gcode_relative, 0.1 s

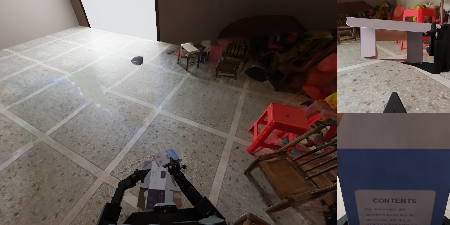R 516 -43 323, 91 41 1, -11 28 -95, 62. L 454 126 319, 48 -87 9, -87 -49 -4, 0. Camera -48 -16 1464, 70 -3 -71, -5 -100 -1

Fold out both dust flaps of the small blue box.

T1 G91 G1 X0.8 Y-0.5 Z0.2 A0.0 B0.0 C0.0 S51.5
T2 G91 G1 X5.0 Y-8.0 Z-1.2 A1.3 B-0.3 C0.2 S0.0
